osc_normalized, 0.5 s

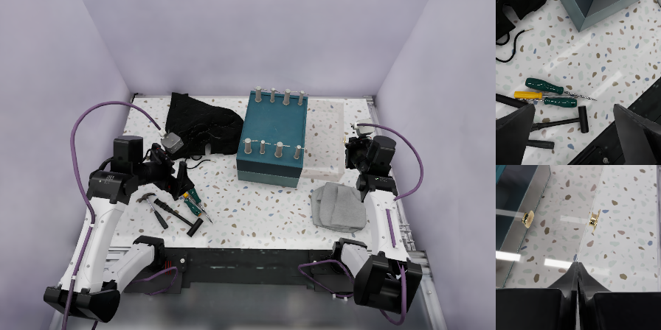R 328 -330 196, 89 10 -44, 15 -99 8, 0. L 200 201 243, 53 -57 -63, -62 -77 17, 85. Camera -184 -15 979, 50 2 -87, 2 -100 -1

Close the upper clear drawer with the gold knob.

[0.229, -0.231, -0.182, 0.034, 0.135, 0.238, 1.00, 0.000, 0.000, 0.000, 0.000, 0.000, 0.000, -0.99]
